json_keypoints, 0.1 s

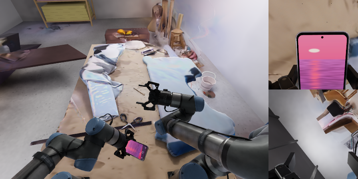R 343 -72 445, 29 96 0, -62 18 -76, 87. L 166 -26 187, 0 -49 -87, 85 -46 26, 79. Camera -106 -39 936, 70 -3 -71, -5 -100 -2
{"right": {"points": [309.0, -186.6, 444.9, 376.4, -81.5, 485.6, 310.0, -61.8, 404.2]}, "left": {"points": [165.9, 32.0, 291.6, 208.4, -49.3, 199.8, 124.6, -3.6, 173.8]}}

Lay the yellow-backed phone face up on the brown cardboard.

{"right": {"points": [309.2, -186.7, 445.0, 376.7, -81.6, 486.0, 309.9, -61.8, 404.1]}, "left": {"points": [122.8, -14.4, 252.2, 150.1, -58.0, 139.9, 97.1, -32.9, 132.7]}}
